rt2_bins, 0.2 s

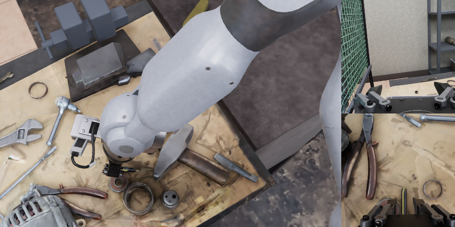R 421 -42 39, 18 18 -97, 71 -71 0, 29. L 421 320 250, 93 -27 -24, -28 -96 -2, 90. Camera 170 -22 846, 31 -24 -92, -61 -79 0

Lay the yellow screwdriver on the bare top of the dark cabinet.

0 130 130 118 128 128 128 174 128 128 128 128 128 128 0
